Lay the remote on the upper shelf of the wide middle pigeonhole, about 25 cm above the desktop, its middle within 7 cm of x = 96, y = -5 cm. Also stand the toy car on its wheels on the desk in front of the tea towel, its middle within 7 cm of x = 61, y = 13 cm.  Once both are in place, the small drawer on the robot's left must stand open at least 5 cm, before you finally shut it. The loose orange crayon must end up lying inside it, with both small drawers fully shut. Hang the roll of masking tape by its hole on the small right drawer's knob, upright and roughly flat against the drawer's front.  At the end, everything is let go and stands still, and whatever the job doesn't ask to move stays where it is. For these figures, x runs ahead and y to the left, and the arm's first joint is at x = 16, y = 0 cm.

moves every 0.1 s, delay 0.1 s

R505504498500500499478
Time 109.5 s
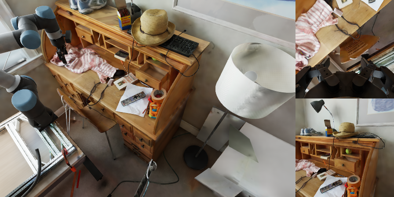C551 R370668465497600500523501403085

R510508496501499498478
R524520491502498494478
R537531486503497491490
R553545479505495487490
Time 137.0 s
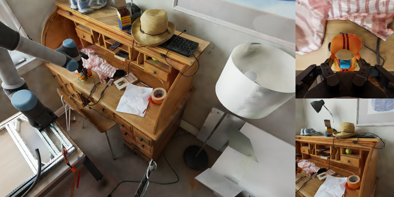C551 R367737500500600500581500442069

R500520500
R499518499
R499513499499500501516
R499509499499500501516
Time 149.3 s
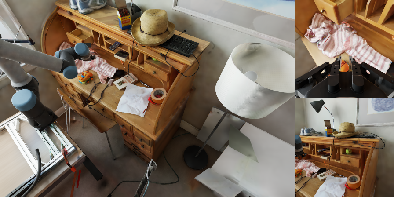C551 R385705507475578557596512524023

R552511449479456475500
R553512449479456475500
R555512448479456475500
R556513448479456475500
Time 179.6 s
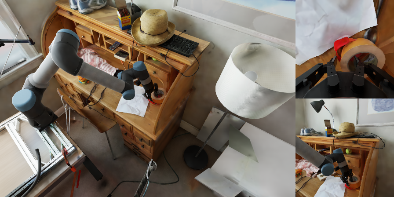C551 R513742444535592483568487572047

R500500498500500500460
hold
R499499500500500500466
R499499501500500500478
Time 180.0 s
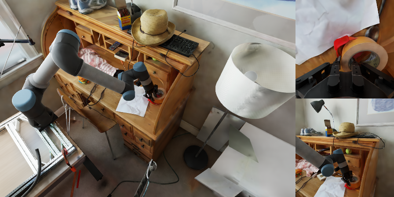C551 R513743443535592483568487572022

R499499501500500500478
R499499501500500500478
hold
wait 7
R499493501
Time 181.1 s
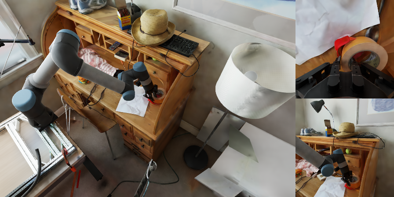C551 R513743443535592483568487572022

R498487501
R495474501
R493463500501500500490
R487460500506503501490
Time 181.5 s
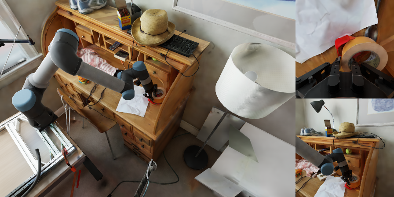C551 R512740443535592483568487572022

R481460500511506502490
R470460498522512503490
R461460496531517504490
R454459498540523506490
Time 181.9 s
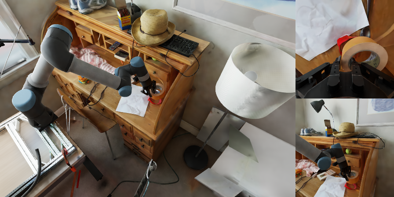C551 R508730443533594490571482568022

R450457500547527507490
R456461507552530508490
R464464514555532508490
R474470521557533509490
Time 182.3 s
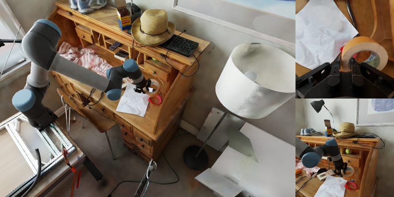C551 R496721444528594519584466542022

R483474527558533509490
R489477530559533509490
R493478531559533509490
R494480531558532508490
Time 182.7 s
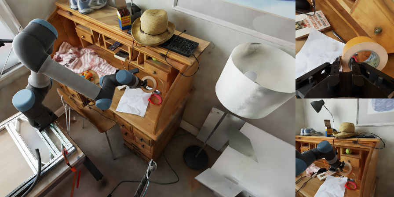C551 R491715451532579553593463499022

R494481531558532509490
R498485532554529508490
R502488533550526508490
R505492530540520506490
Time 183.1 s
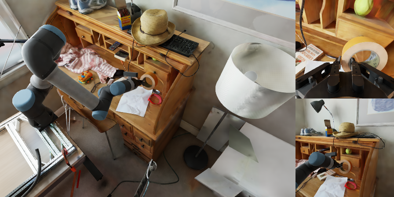C551 R491710459546550573589480459022

R507496526531515505490
R505499520520509503490
R504501514512505502490
R502502509506502501490
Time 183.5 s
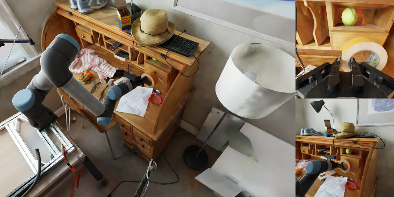C551 R492708465555531577582498443022

R501502506503501500490
R501502504
R500502503
R500502502
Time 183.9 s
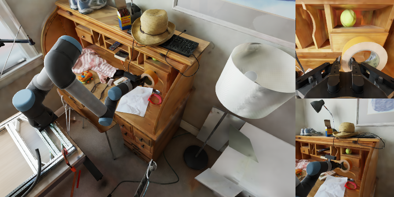C551 R493708466556528578581500441022

R500502502
hold
hold
hold
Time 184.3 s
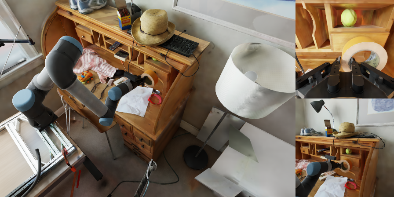C551 R493708467556528578581500441022

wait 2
R504500504
R508501509502500499490
R514502516504500498490
R518503522505500497490
R517505522504500497490
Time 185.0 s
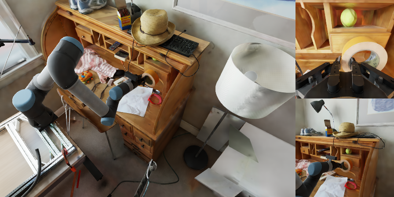C551 R494708469557527578581500441022

R515507520503500498490
R510508514
R506509509
R503508505
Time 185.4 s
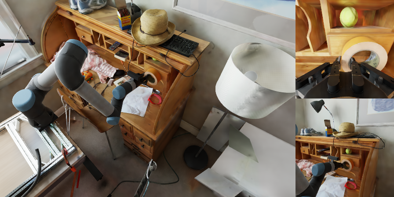C551 R498710474557524579581500441022

R502505502
R501503501
R500503501
R500503501500500501518
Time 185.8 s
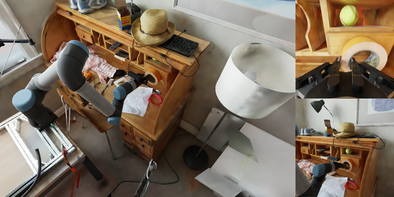C551 R499711474557523579581500441022

R500503501500500501518
R500503501500500501518
R500503501500500501518
R500503501500500501513
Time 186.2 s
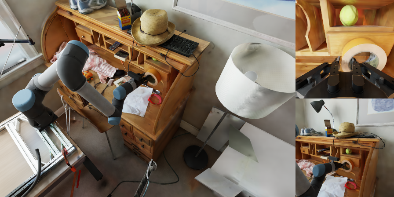C551 R499711474557523579581500441033

R500502501
hold
hold
hold
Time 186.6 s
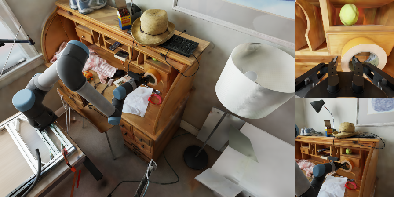C551 R499711475557523579581500441040

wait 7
R497500495
R493500490
R485500480
R479499470
R469494461500501499540
R462490455500501499540
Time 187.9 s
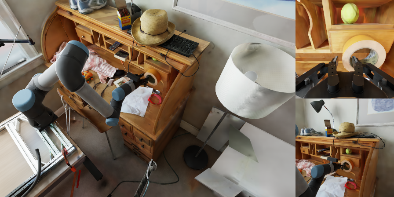C551 R495712472556524579581501442040

R455485452500501499540
R450482451500501499540
R456482458500500499533
R463484466500500499519
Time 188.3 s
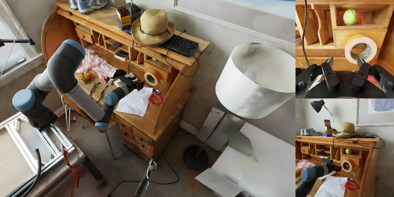C551 R485710462557524579581501442073

R475488476500500499506
R485492484500501499505
R492495490
R497496493
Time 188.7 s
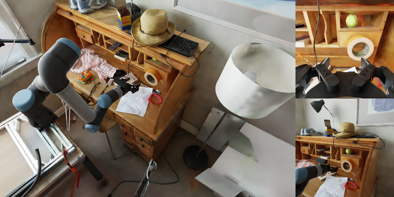C551 R478707456556523579581501442085

R499497494
R500497495
R500497495
R500498497
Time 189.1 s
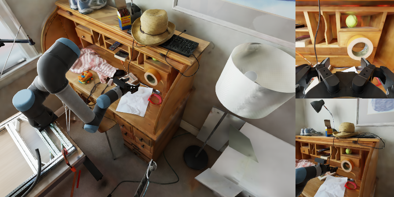C551 R478707455557523579581500441085

R500499498
hold
hold
hold
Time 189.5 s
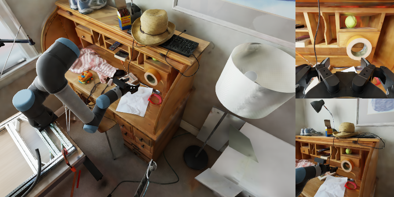C551 R478706454558523579581500441085

hold
hold
hold
hold
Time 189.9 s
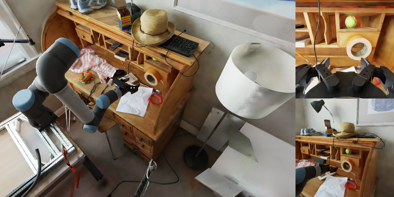C551 R478706454558523579581500441085

hold
hold
hold
hold
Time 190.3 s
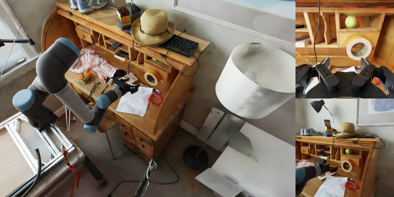C551 R478706454558523579581500441085

hold
hold
hold
hold
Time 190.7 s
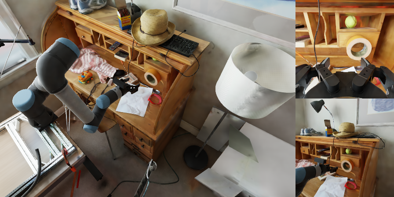C551 R478706454558523579581500441085

done
